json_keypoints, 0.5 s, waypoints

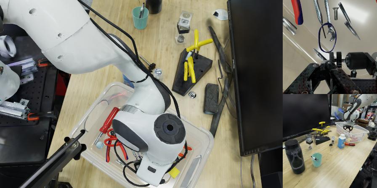R 569 -355 21, -6 -9 -99, 97 21 -8, 54. Camera 517 -466 815, 3 45 -89, 100 -6 0
{"arm": {"points": [576.2, -343.6, 140.2, 532.7, -362.5, 23.9, 604.6, -347.0, 18.0]}}

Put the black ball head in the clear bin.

{"arm": {"points": [573.9, -342.9, 142.2, 550.0, -357.2, 24.3, 582.3, -350.2, 21.5]}}
